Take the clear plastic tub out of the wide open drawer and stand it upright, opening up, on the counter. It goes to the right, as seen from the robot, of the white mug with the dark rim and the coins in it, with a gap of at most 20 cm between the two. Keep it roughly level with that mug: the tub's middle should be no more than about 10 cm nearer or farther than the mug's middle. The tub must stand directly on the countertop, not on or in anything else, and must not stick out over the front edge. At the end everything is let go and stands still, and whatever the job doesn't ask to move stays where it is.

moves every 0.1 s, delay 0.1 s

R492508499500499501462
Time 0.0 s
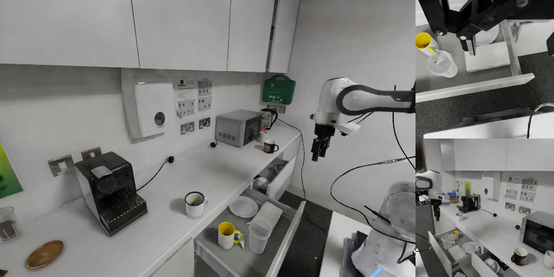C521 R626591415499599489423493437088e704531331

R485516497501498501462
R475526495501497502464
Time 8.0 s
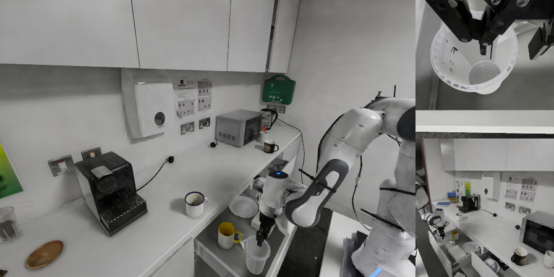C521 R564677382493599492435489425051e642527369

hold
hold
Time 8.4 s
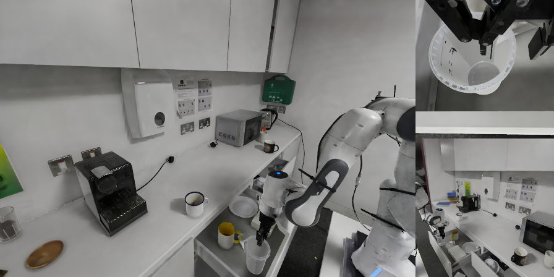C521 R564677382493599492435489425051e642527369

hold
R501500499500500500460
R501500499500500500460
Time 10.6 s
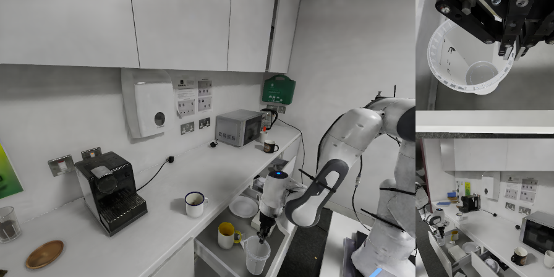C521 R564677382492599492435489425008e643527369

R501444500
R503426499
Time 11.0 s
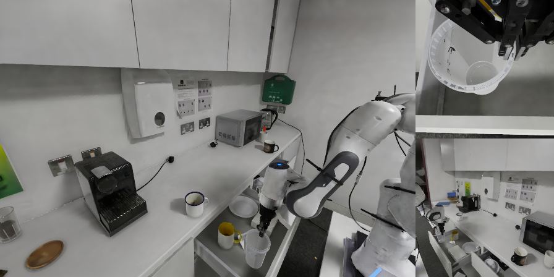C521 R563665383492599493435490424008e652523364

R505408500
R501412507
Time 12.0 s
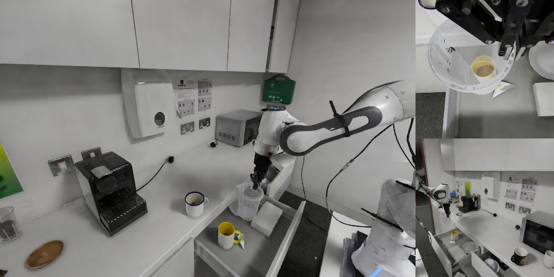C521 R554617400490599494433488427008e667520359

R475498536498497497493
R474497540498497497493
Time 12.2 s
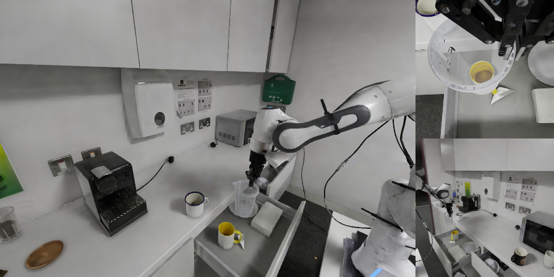C521 R550617405490599494433489427008e663521362

R479497534498497497493
R478498536498497497493
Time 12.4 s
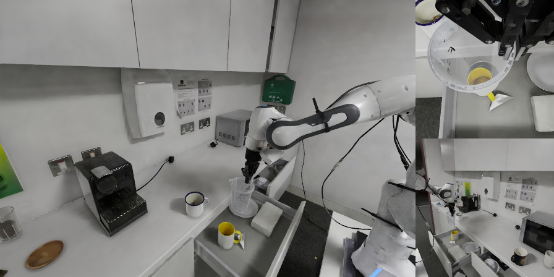C521 R546616412490599494433489427008e658522365

R476499538498496497493
R473499541498496497493
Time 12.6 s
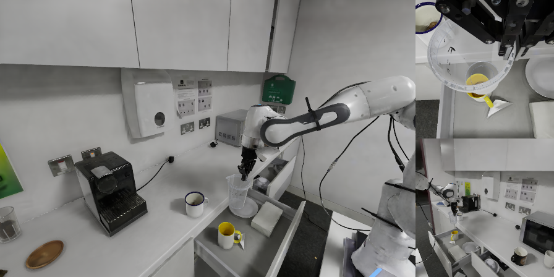C521 R543616416491599494433489427008e654523368

R478499535498496498493
R477500536498497498493
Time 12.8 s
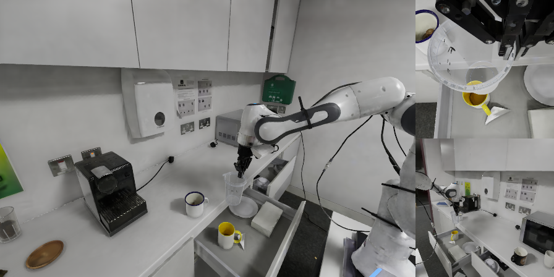C521 R540616420491599494433489427008e651524371

R476500538498497498493
R474499541498497498493
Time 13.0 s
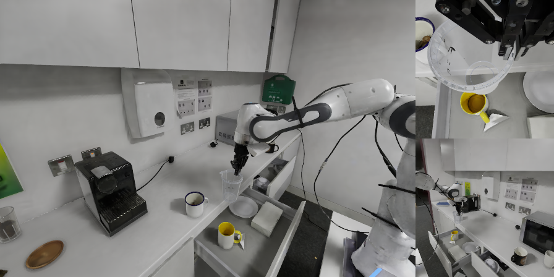C521 R537617425491599494433489427008e647526374

R478499535498497498493
R477501536498496497493
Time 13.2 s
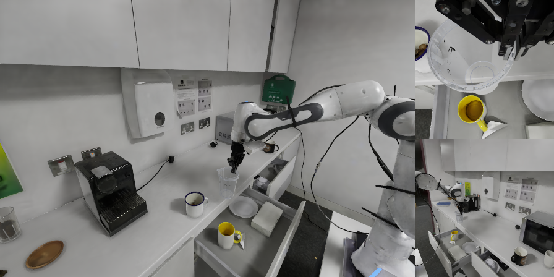C521 R534616431490599494432489427008e644528377

R476503537498496497493
R475504538498496498493
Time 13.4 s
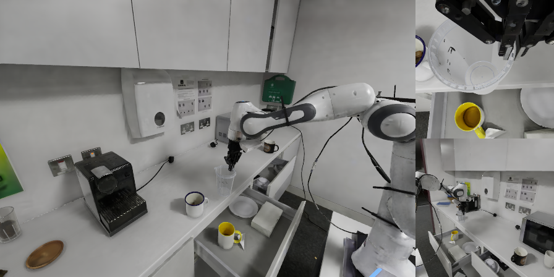C521 R531617435491599494433490427008e640530380

R477504535498497498493
R482509529497497498493
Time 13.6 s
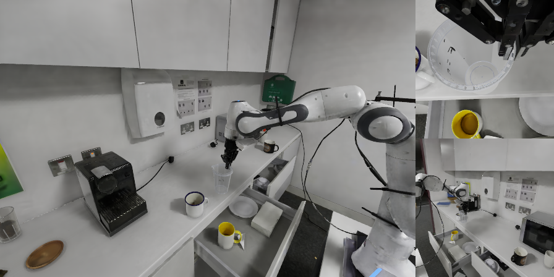C521 R527617442491599494433490427008e635534384

R486512523497497498493
R490513518498497499493
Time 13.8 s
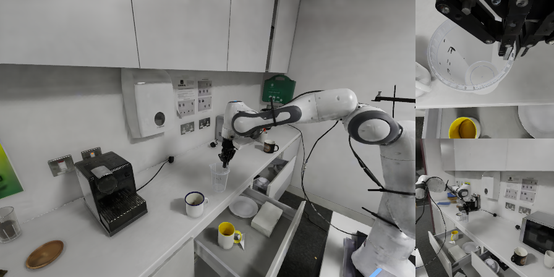C521 R525619445492599494432490427008e632537386

R492512514498496499493
R495509512498496499493
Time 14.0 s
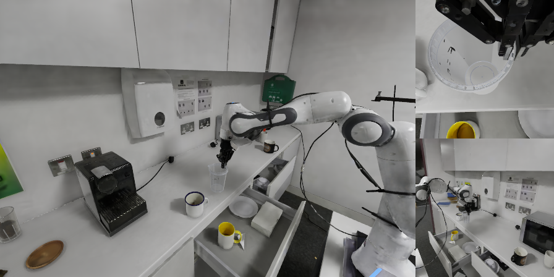C521 R523621447492599494433490427008e630539388

R496507511498497499493
R497506510498497499493
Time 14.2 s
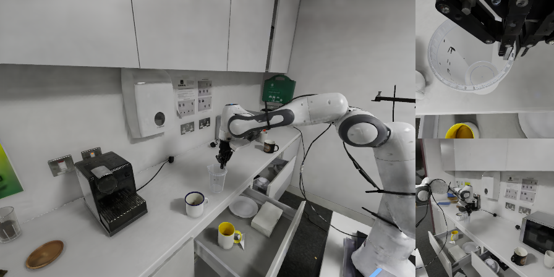C521 R522623448492599494433490427008e629540389

R497506510498497499493
R497507509498497499493
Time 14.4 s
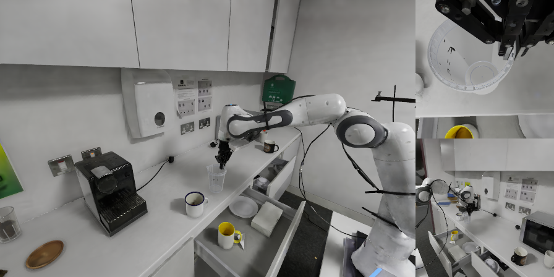C521 R522623449492599494433490427008e628541389

R498505508498497499493
R500503507498497499493
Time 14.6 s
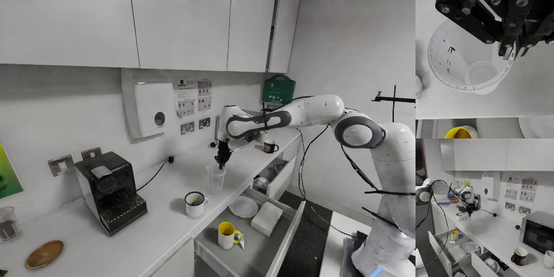C521 R521624449492599494433490427008e628542390

R501501505498497499493
R502500504498497499493
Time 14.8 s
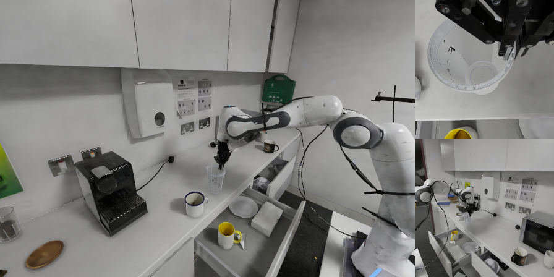C521 R521625450492599494432490427008e627542390

R502500504498497499493
R502500503499497499493
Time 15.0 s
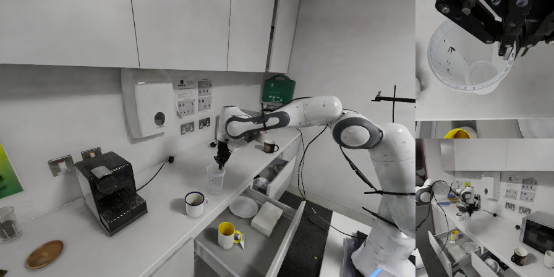C521 R521625450492599493433490426008e627543391

hold
hold
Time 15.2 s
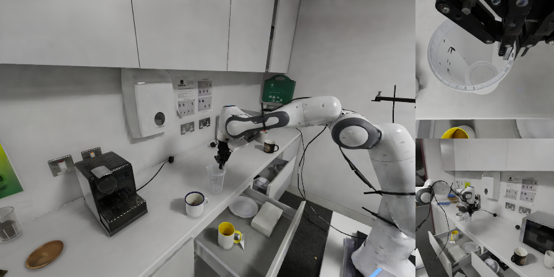C521 R521625451493599493434490426008e627543391

R499500498
R499500498
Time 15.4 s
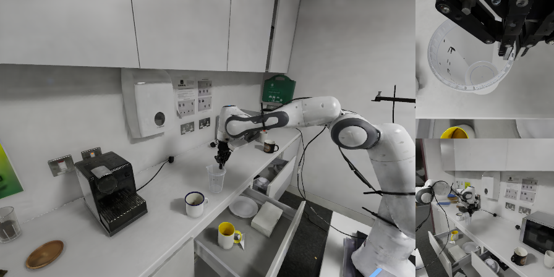C521 R521625451493599492435490425008e626543392

hold
hold
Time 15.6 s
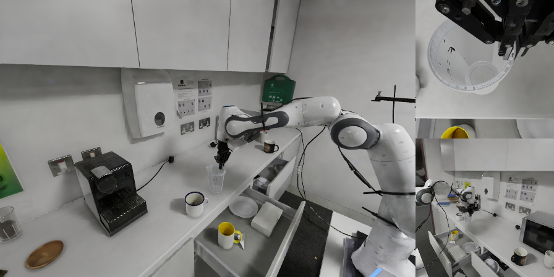C521 R521625451493599492435490425008e626544392

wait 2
R501503500
R500506500
R500507500
R499509501
